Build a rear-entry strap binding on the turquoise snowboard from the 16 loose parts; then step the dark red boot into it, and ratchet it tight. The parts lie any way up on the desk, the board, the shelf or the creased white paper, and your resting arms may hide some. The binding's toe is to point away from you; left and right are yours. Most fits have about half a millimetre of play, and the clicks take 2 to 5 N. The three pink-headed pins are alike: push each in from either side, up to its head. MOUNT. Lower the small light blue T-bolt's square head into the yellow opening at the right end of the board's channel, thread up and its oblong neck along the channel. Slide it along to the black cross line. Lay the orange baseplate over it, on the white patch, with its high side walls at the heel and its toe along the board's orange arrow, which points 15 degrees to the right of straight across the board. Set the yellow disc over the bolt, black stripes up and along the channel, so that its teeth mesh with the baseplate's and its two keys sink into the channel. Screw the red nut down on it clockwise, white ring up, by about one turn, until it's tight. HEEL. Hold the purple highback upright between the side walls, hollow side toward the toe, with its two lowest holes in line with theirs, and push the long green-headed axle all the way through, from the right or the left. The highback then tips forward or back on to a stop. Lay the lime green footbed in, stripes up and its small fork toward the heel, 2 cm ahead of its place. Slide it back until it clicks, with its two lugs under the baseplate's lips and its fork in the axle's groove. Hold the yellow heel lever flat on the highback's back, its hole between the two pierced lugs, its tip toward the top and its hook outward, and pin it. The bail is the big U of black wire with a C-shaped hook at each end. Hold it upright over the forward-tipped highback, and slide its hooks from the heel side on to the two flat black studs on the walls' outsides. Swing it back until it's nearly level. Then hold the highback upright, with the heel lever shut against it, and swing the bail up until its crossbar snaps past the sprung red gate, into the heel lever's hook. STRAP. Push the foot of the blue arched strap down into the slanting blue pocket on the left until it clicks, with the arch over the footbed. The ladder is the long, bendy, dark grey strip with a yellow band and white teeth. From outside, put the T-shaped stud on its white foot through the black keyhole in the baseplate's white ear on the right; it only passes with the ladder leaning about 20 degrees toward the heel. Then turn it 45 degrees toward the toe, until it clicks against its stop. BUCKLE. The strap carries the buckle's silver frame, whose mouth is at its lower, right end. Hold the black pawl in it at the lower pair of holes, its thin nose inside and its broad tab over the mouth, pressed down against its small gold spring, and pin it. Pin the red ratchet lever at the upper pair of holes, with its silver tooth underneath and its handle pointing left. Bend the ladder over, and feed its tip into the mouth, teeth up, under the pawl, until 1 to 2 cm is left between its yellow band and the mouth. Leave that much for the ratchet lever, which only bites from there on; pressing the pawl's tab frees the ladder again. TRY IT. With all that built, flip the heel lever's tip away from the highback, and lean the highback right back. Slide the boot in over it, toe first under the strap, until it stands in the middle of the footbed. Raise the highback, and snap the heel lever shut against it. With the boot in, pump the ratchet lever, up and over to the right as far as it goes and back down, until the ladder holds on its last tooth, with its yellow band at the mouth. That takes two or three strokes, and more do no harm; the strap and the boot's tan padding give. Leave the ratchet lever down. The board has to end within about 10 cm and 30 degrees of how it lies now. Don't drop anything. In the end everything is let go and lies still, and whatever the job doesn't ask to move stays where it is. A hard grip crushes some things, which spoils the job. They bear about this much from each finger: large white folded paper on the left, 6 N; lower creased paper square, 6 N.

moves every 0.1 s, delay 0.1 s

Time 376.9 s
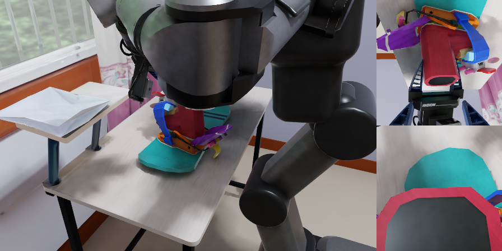C529 R499609475466576445424512564089e561521555 L485572438522581555407500537046e499523340

hold
hold
hold
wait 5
R501496503 L502504501501493495460
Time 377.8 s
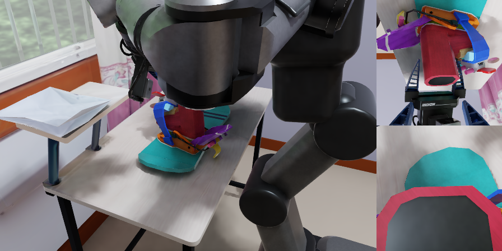C529 R499610475466576444424513564097e561522555 L485572438522581555407500537046e499523340

R503492506 L505508501501487491460
R506484511 L511517500501477483469
R508478515 L515523501502468476489
R514476519 L518527499502465471500
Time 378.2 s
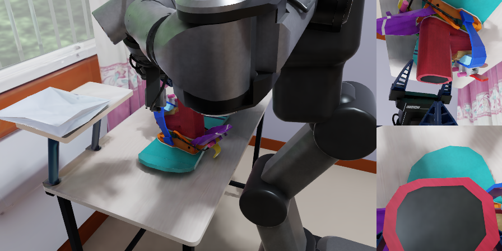C529 R501605478466576444424513564097e565517557 L488576439521575562402519510000e505524336

R520477520500500502500 L519528499503465469500
R536480522499500504460 L519528500503466467500e533524490
R548483522499500505460 L520528501504468465500e533527493
R549496509499501504460 L519526503505469464500
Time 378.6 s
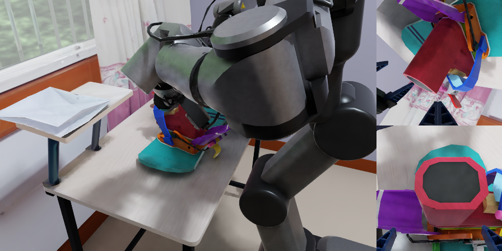C529 R513596486463574444423509563074e580509560 L495587439518564575428561465000e517529331

R543504495498501505474 L519528501505470462500
R532518470497500505487 L519528501505472461500
R520529453497501504500 L519528501506473459500
R512535436497501507500e512597490 L518527501506476459500e533531508
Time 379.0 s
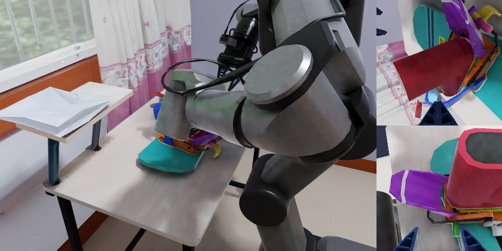C529 R527599484459571443422505563039e594511560 L502598440515549586491587452000e529538330

R509538426495503509500e522614476 L518528501506477458500e533531511
R504530436494505508500e527600470 L517527502507479457500
R503521453495506504500e528573468 L518527502508481456500
R504510480497503500500 L517527502508483456500
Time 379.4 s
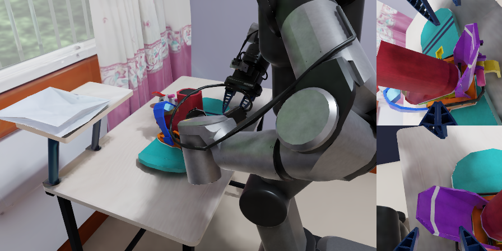C529 R530611462452566441422499562039e598540555 L509609440511533594559574467000e541550334

R501502496 L518527503509484455500
L517527503509487455500
Re508504496 L517527503510489454500
Re509505495 L515526503510491456500e505529529
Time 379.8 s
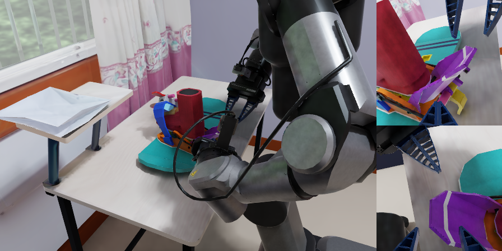C529 R531613459452565441422500563039e601546551 L516620441507515599597520490000e546560342

L516525503510493458500e502529532
L510518503508496469500
L507513503505498480500
L503506503502499491500
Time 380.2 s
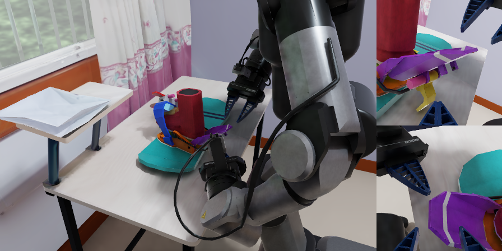C529 R530613459451564441423500563039e603547550 L522629441502501600595468498000e546569352

L502502502
hold
hold
hold
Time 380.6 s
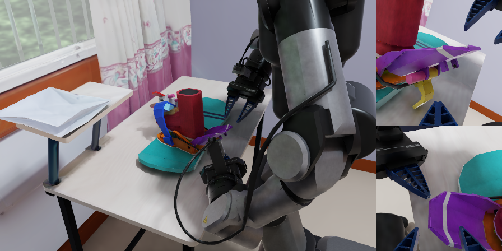C529 R530613459451564441423500563039e603548550 L522630441502501600593464498000e546571354

hold
R496505496
R493510491
R489513487
R486514486e494524483
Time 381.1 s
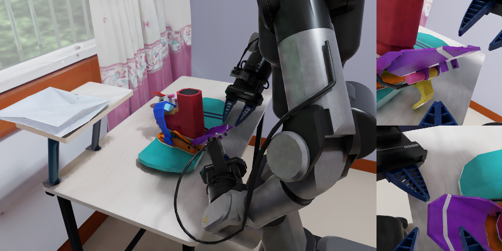C529 R528615457451565441423500564039e602551548 L522630441502500600593463498000e546571354

R484502495e494512492
R484490505
R482483511500501501493
R481483514500501501493
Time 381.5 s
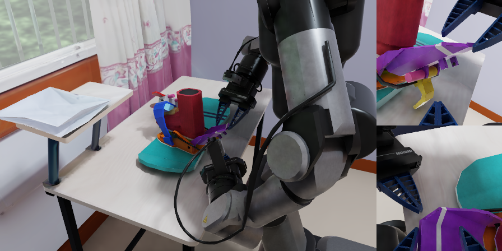C529 R523615455452564440423501564038e598555546 L522630441502500600593463498000e546571354

R479485517501500501490
R478486518501500501493
R481490516501500502487
R485494513501500501490
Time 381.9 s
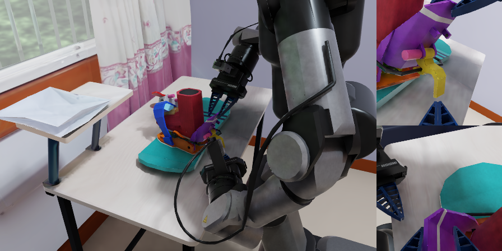C529 R516609461452564440423501564025e592550550 L522630441502500600593463498000e546571354

R492498507501500500495
R496499503
R499500502
hold
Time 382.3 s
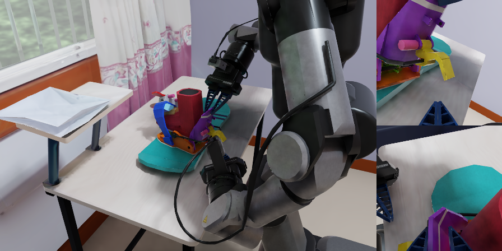C529 R513608463452564441423501564018e590547552 L522630441502500600593463498000e546571354

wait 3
L500500510
L500500519
L501499532
L500500539
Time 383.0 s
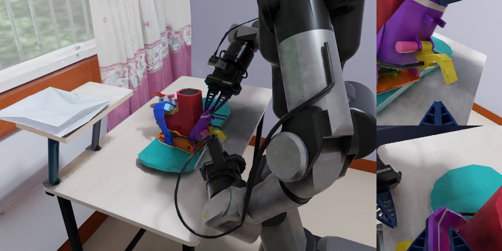C529 R513608464451564441423500564018e590547552 L522630447502501600593463499000e546572355

L502492530
L504486517
R505493506 L504482506
R510485513 L503478501
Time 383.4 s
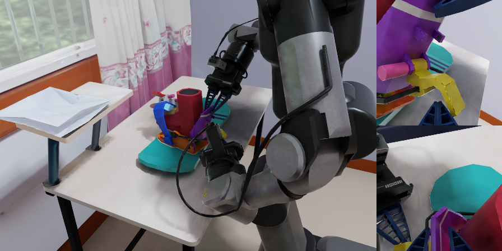C529 R513608464451564441423500564018e590547552 L522628457501500600593463499000e547573358

R512481516 L501476502e508492489
R513482516 L497476504e506493491
R509490508 L489477506
R503497502 L487479507
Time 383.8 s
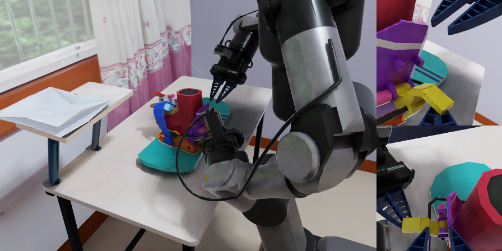C529 R518602470451565441423500564018e595536557 L522617459502500600593462498000e549570353

R501498499 L488484506
L490488505
L494494502
L497498500
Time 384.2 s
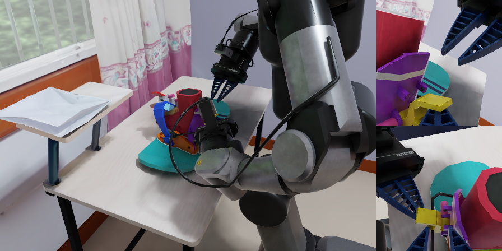C529 R518601471451565441423500564018e595535557 L518611462502500600593462498000e547569351

hold
hold
hold
L497500500
L496499502
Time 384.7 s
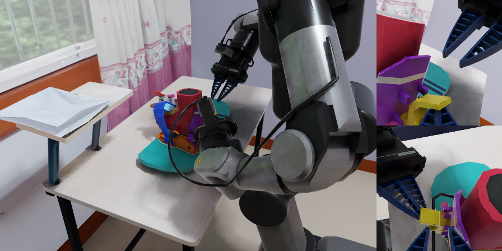C529 R518601470451565441423500564018e595535557 L518611462502500600593463498000e546569351

L496498502
L497498502
L497498502
L497498502
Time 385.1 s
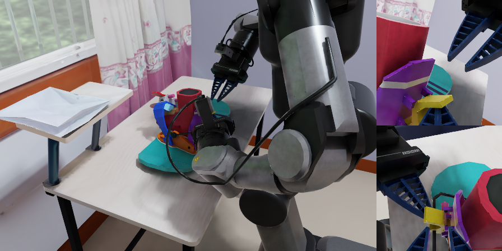C529 R518601470451564441423500564018e595535557 L516610463502500600593463498000e545569351

L497498502
L496497503
L497497502
L497498503
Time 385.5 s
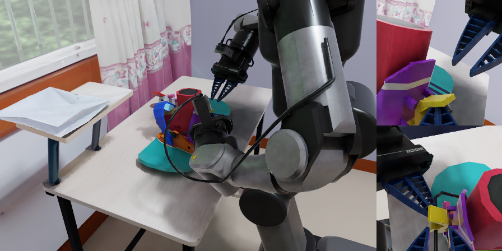C529 R518601470451564441423500564018e595535557 L515610464502501600593463498000e544569351

L496498504
L496498504
L497498503
L498499503
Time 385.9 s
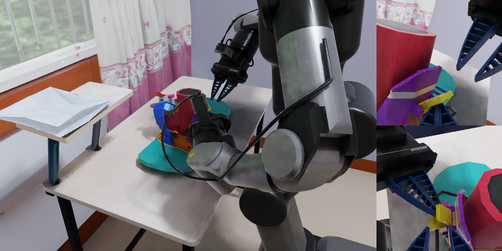C529 R518601470451564441423500564018e595535557 L513609465502501600593463498000e543569352

L498499503
L497499504
L496498504
L495498504
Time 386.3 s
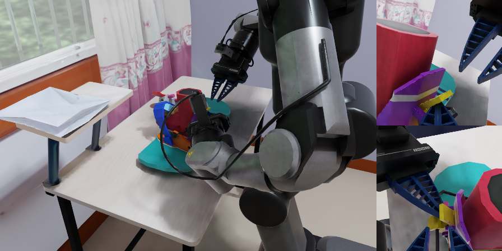C529 R518601470451564441423500564018e595535557 L513609466503501600593463498000e542570352

L500500500
L500500500500500500500
hold
hold
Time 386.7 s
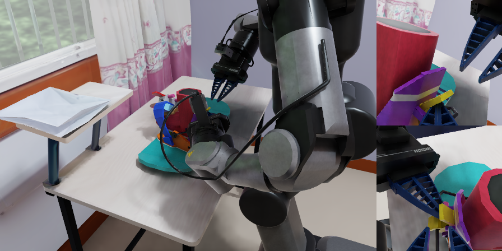C529 R518601470451564441423500564018e595535557 L513610466503501600593463498000e542570352

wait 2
R497500511503500501500 L501499498
R493500523506500501500 L502498496
R487496546512500501500 L503498487
R484493564517500501500 L504498480
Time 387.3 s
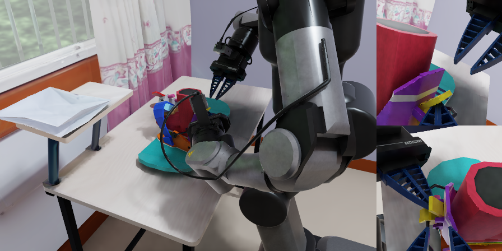C529 R517601477452568445423497564018e595529559 L513609464503501600593463498000e542568351

R487487573518498499500 L492494477494497494532
R492483575516496497500 L481488477489495490532
R495477569507496497500 L467478482483492486522
R500475559499497496500 L458472487478490481505
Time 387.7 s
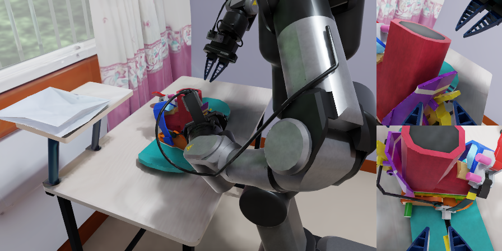C529 R515596504457579457419487558018e597509561 L507605456497513599588453509030e538559342

R503475547490498497500e517482495 L457467494478488481500
R499475534488500501500e514489496 L478482499487493490500
R500471531481502503500e511494497 L479483500486493490500
R501477526482503503500 L470488513480484481500
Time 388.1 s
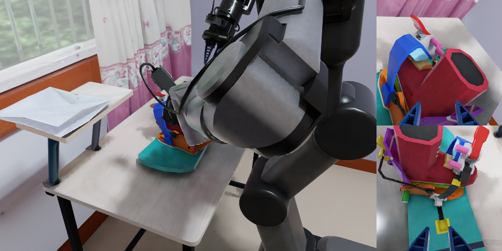C529 R516586518460573445417496555018e602502559 L492596454488540591571439535032e512535335

R500483521485503504500 L461487525475479482500e412429561
R501493511493502502500 L464499541471472479500e413452588
R500500505 L464507553465467478500e415464617
L473513561463467479500e426472638
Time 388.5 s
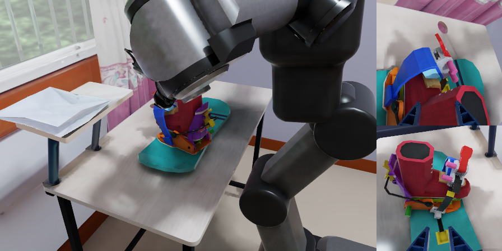C529 R516580524455561435419502558018e604502559 L483592463482554582551434555032e492522346

L480515563462468480500e445475651
L489510553468475487500e468478630
L495503542477481492500e488484600
L500496525492493498500e499493546
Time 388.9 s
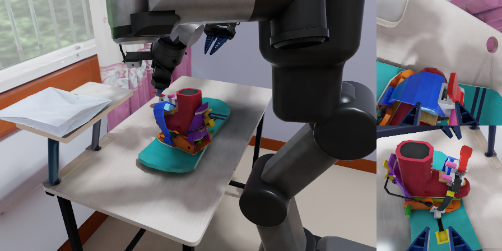C529 R516580524455562435419502558018e604502559 L474598481474585546508454589032e473517388

L498499506
hold
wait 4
L498505501
L497509503
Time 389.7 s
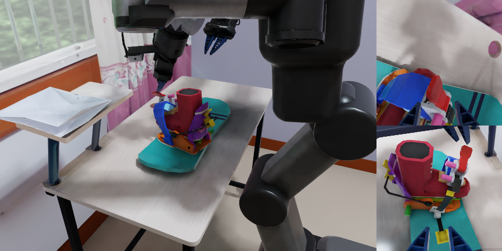C529 R516580524455562435419502558018e604502559 L474597488472588538502461592032e474515400

L496516504
L495520506
L495518504
L497514503
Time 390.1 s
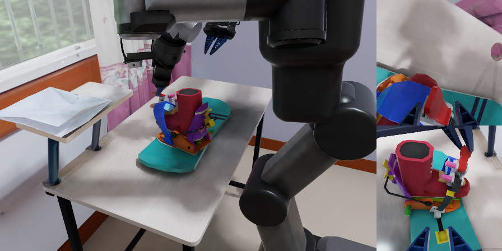C529 R516580524455562435419502558018e604502559 L472603490472588538502460592032e474519402

L498507502
L500503500
L502498504496511504490
L504495509493523509490
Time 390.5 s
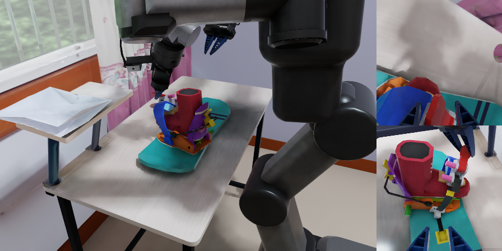C529 R516580524455562435419502558018e604502559 L472605491473588538505462592030e474520404

L506493514491530513494
L508494515489533515500
L511496517489534515500
L511498517490534515500e506495522
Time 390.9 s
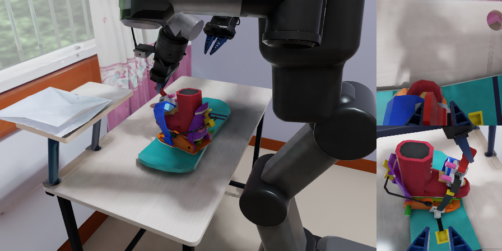C529 R516580524455562435419502558018e604502559 L475603496473589538552480583023e476515412

L512501516489535515500e507498522
L514504516489536515500
L514506514489535515500
L514508511489535515500
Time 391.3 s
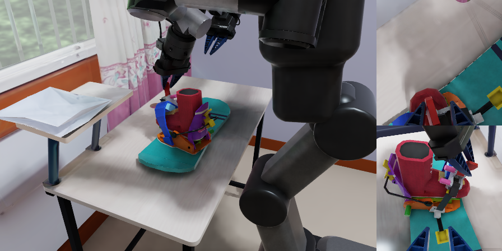C529 R516580524455562435419502558018e604502559 L481604503473588538589508544023e479512421

L513510508489536516500
L512511507489537516500
L504505502496514506500
L497498498503491496500e495510491
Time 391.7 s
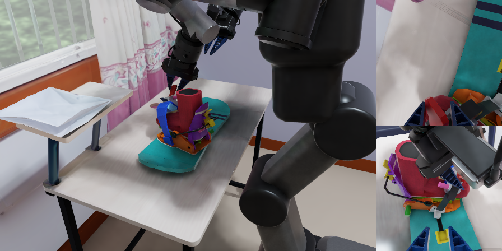C529 R516580524455562435419502558018e604502559 L485608506473588538595531496023e483511428

L490492493508474489500e489513480
L488489491512463484500
L486489490512463484500
L487492490512464484500
